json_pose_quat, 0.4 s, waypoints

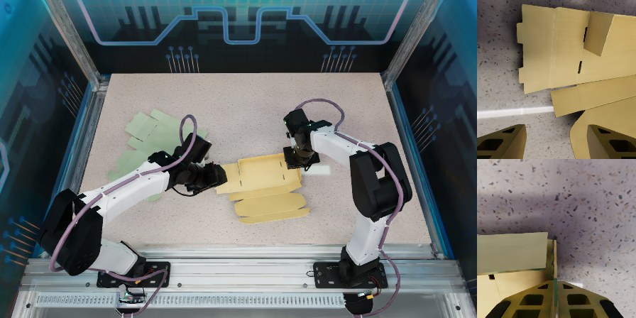R 347 -182 31, 20 0 -98, 16 -99 4, 0. L 246 81 94, 24 -42 -87, 15 -87 46, 44. Camera -167 7 946, 50 0 -86, 0 -100 0
{"right": {"position": [0.347, -0.182, 0.031], "rotation": [0.010, 0.992, 0.079, 0.098], "gripper": 0.000}, "left": {"position": [0.246, 0.081, 0.094], "rotation": [0.229, 0.963, 0.101, 0.101], "gripper": 0.044}}

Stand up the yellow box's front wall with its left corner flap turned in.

{"right": {"position": [0.344, -0.181, 0.018], "rotation": [0.003, 0.997, 0.077, -0.012]}, "left": {"rotation": [0.230, 0.963, 0.100, 0.100], "gripper": 0.045}}
